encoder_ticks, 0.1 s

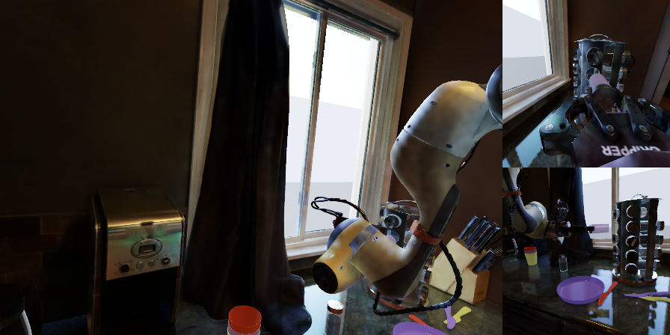R joints 14 15 -5 -138 -93 94 -27, 506 -182 233, 25 -97 -3, -97 -25 2, 44. Camera 32 588 525, 86 -50 -10, -50 -86 8
2210,2223,1994,476,986,3113,1738,44

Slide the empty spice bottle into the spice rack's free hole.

2211,2216,1995,470,985,3110,1749,3
